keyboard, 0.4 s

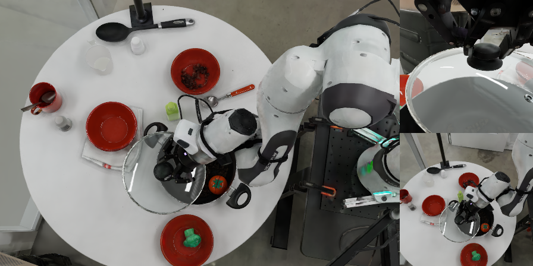R -84 1261 160, -58 78 -23, -37 0 93, 45. Camera 1437, 1 98 21, 100 -1 0

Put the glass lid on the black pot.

> d49 w18 q7 x40
